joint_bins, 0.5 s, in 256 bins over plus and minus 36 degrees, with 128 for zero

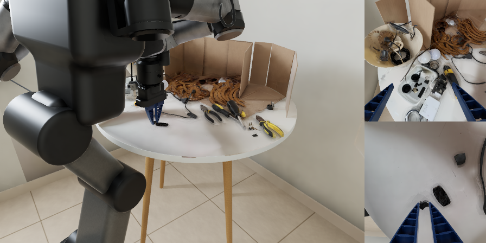R joints -85 -30 99 -116 115 -69 118, 206 -19 38, 0 0 -100, 100 -9 1, 16. L joints 23 28 28 -142 -121 -65 -76, 332 312 193, 77 -23 -59, -26 -97 3, 101. Camera -418 -636 525, 69 54 -49, 62 -79 0

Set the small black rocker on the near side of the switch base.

128 129 128 129 126 128 133 0 128 128 128 128 128 128 128 255
